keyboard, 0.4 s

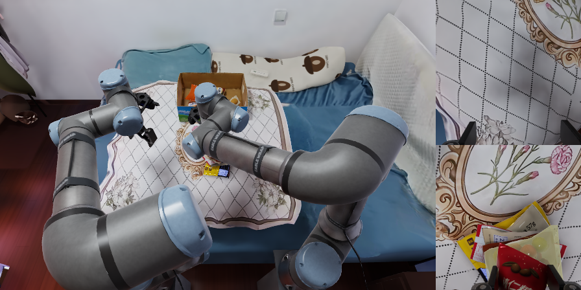R -17 869 583, 10 100 1, 62 -7 78, 53. L -301 776 538, 0 100 0, 91 0 -42, 87. Camera 988, -1 83 56, 100 1 0

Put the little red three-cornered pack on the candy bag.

R> f6 x1
